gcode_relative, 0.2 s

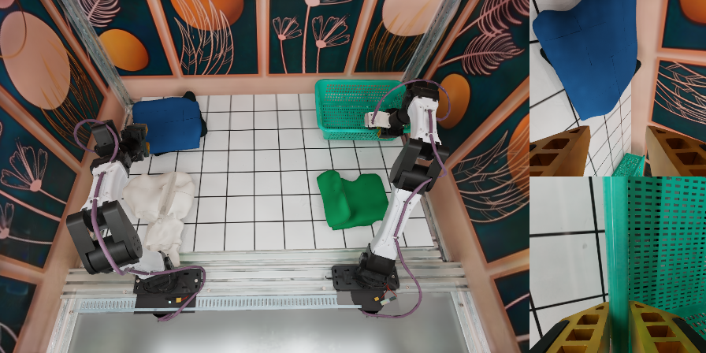R 489 -425 103, 28 20 -94, 96 -5 28, 13. L 420 388 187, 82 -10 -56, 56 -6 83, 41. Camera -165 5 946, 49 0 -87, -2 -100 -1

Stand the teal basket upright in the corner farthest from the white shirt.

T1 G91 G1 X0.0 Y0.3 Z0.4 A-0.3 B0.0 C-0.3 S0.0
T2 G91 G1 X-0.1 Y0.0 Z1.2 A0.0 B-0.1 C-0.1 S41.5
